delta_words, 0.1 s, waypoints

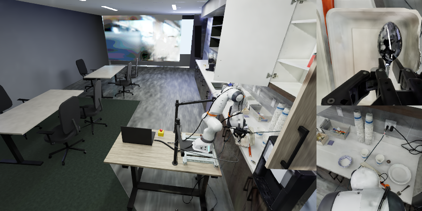R 953 1144 1363, 19 98 -11, -87 22 45, 19. Camera 1191, 0 46 89, 100 0 0

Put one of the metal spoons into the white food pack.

R right 11 down 28 away 6 tipaway 1 tipright 1 close 15
